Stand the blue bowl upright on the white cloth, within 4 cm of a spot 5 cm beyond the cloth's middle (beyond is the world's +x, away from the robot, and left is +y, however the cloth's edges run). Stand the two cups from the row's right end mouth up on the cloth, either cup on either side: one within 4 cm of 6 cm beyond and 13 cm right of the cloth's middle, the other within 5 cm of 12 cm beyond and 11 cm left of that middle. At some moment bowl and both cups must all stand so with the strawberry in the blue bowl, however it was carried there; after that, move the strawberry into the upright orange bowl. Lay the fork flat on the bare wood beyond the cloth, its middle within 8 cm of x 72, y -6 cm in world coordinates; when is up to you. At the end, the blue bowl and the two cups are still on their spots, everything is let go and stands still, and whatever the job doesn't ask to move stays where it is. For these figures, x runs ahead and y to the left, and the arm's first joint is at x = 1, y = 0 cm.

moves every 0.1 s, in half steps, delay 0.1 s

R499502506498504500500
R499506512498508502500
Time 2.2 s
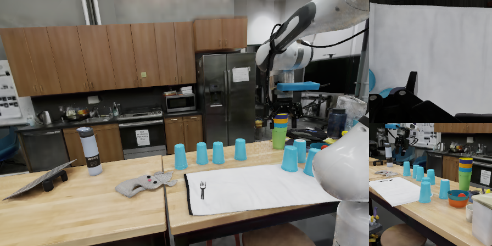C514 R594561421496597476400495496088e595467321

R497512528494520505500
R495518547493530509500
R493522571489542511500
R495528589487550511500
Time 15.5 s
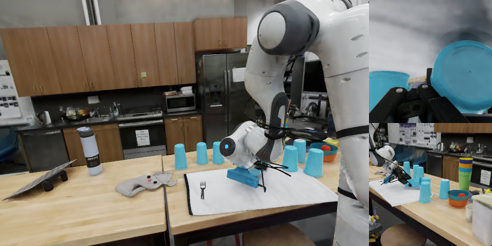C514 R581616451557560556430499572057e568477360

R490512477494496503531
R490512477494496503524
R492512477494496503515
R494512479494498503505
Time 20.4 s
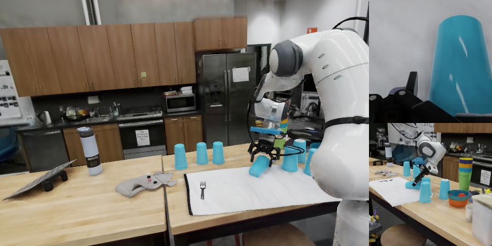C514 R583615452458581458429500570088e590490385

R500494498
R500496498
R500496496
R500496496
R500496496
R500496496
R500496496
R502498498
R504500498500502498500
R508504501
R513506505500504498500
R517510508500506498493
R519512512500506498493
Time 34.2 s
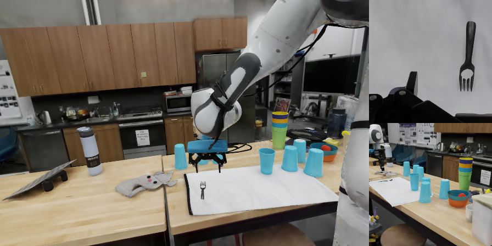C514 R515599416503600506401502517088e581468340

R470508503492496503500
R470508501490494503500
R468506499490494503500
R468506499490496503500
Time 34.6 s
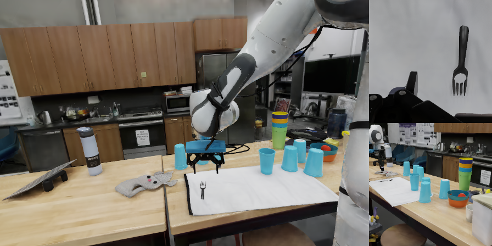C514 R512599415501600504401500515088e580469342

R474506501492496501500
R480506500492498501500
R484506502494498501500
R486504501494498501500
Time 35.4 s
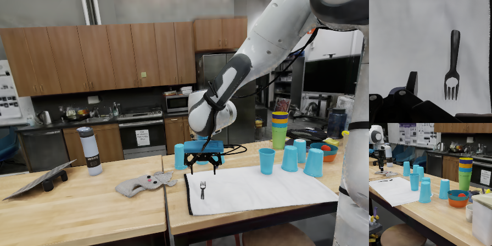C514 R510600415499600502401499514088e578469343

R496502502
hold
hold
R504498500
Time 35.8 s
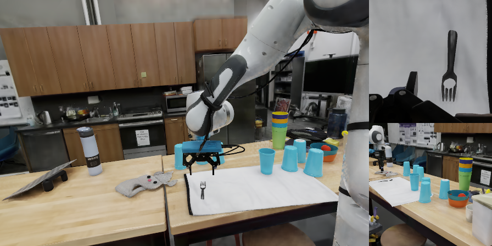C514 R508600415500600500401500514088e577470344

R504498498
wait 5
R502508496500500500490
R499520494500498500490
R499548490500498500465
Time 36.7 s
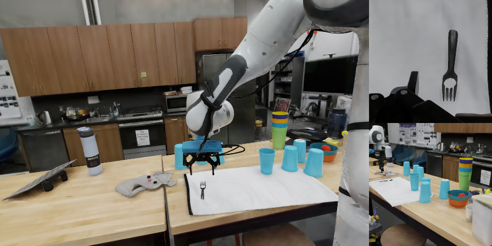C514 R508600415500600500401500514082e576470344

R497572488500498500473
R493576493502500500475
R491578495502500502467
R490570499502500502477
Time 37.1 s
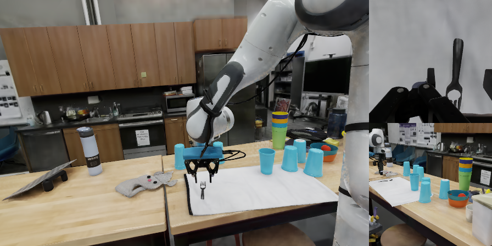C514 R509606413501600498401501513055e574471346

R490560499504500504482
R490552499504500504488
R490542499
R490536499
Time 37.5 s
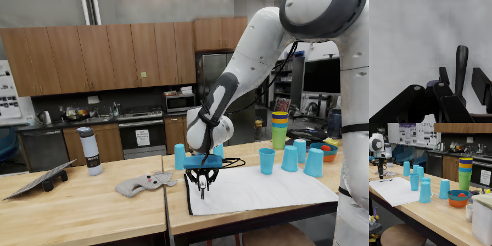C514 R509615413502600499401502513032e569473350

R490526499
R490526499
R490526499
R490528499
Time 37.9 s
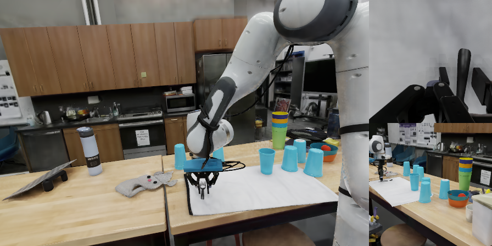C514 R509618413502600499401502513032e567474352

R490528497
R492524497
R492518499
R492514499
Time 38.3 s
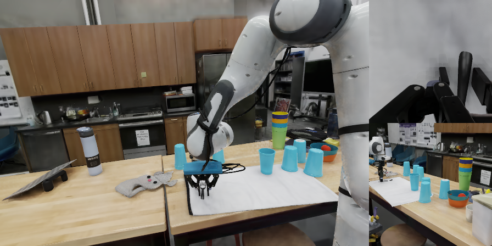C514 R509620413502600499401502513032e566475353

R490510499
R490510499
R492510499
R494510499
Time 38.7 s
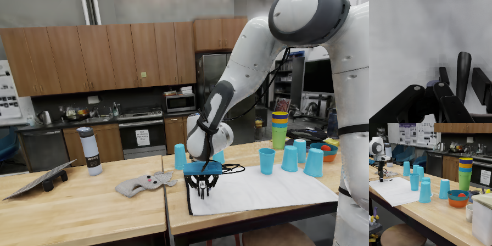C514 R508621413501600499401501512032e565475353

R498508498
hold
hold
R502502502500502500488
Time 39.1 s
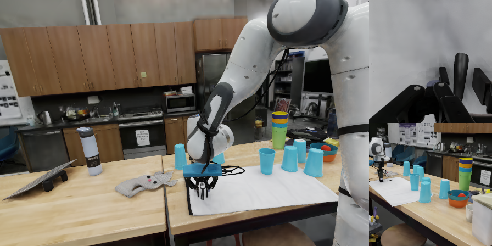C514 R507622413500600500401500512032e565475353

R502504502500502500488
R502504500500502500470
R500506498500500500480
R500506498500500500481
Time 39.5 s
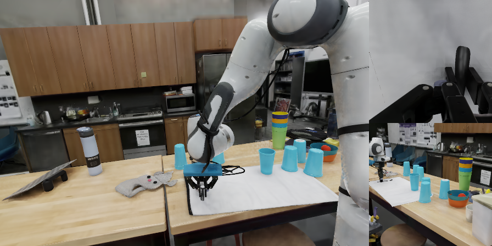C514 R508622413500600500401500513015e565475354

R500506496500500500490
R500504496498500500490
R500504496498500498490
R500504496
R500504496
R500504496
R500504496
R500498496
R500490498
R500468498
R500444498
R502422498
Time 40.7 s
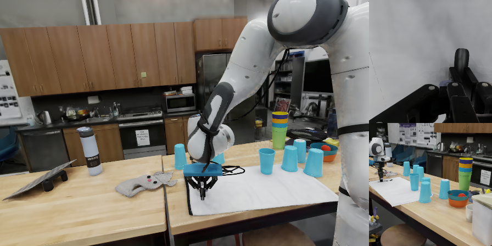C514 R508622413500600500401500513011e566475353

R502402502
R502404504
R505414506
R506436503
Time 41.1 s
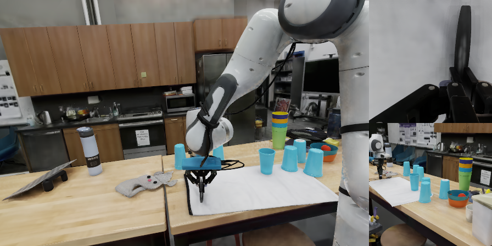C514 R507614412500600499401500513011e569473350

R508454503
R509464505
R509470505
R509470505
